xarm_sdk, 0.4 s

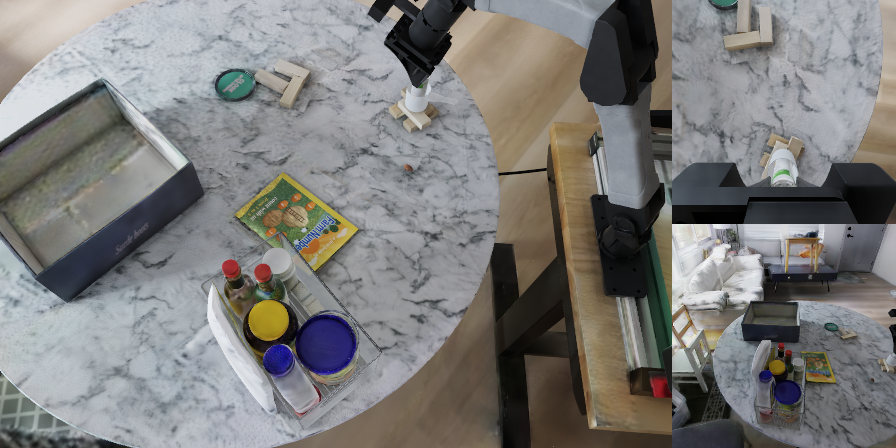R 363 -277 108, 31 -16 -94, -45 -89 0, 31. Camera 468 454 905, 4 -46 -89, -100 -7 -1
arm.set_servo_cartesian([362.9, -277.3, 108.2, 179.8, -20.3, -26.8])
arm.set_gripper_position(359)

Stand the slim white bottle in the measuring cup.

arm.set_servo_cartesian([362.7, -277.1, 110.2, 179.8, -20.2, -26.8])
arm.set_gripper_position(720)
